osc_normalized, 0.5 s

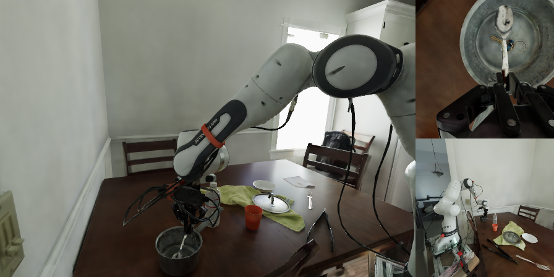R 604 119 99, -5 7 -100, 95 31 -3, 12. Camera 167 573 556, 61 -77 -21, -78 -63 3

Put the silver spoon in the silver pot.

[-0.001, 0.002, -0.090, 0.004, 0.000, -0.004, 0.99]
